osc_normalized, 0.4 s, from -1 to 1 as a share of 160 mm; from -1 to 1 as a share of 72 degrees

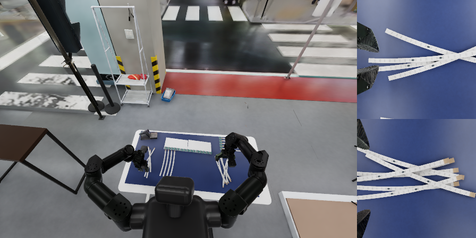R 446 -394 61, 0 0 -100, -1 100 0, 95. L 391 269 42, 0 0 -100, -19 -98 0, 25. Camera -124 -23 1308, 65 0 -76, -2 -100 -2

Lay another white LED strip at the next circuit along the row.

[0.000, 0.000, 0.000, 0.000, 0.000, 0.000, -0.99, 0.204, -0.051, -0.097, 0.000, 0.001, 0.019, 0.61]
